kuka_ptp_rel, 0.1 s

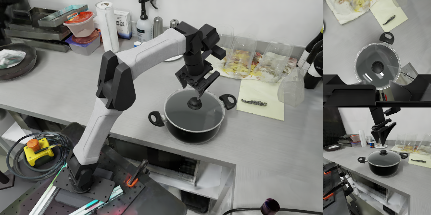R joints -35 127 131 -72 0 0, 381 -269 216, 29 -21 -93, -58 -82 0, 74. Camera -228 -339 787, 65 20 -74, 29 -96 0

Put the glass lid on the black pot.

PTP_REL {A1 0.01, A2 -0.06, A3 -0.22, A4 0.27, A5 0.04, A6 -0.01}
GRIP(73.9)
